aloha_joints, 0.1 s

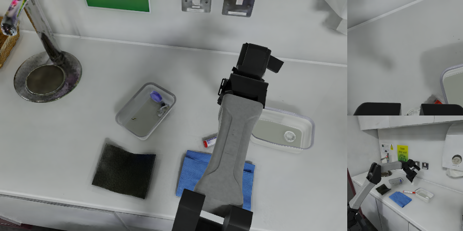R joints -7 137 131 -47 -1 13, 573 -57 119, 61 -5 -79, -28 -95 -15, 0. Camera 152 6 750, 49 11 -86, 21 -98 0
[-0.121, 2.385, 2.281, -0.815, -0.020, 0.227, 0.01]

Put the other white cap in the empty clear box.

[-0.251, 2.438, 2.343, -0.773, -0.122, -0.002, 0.00]
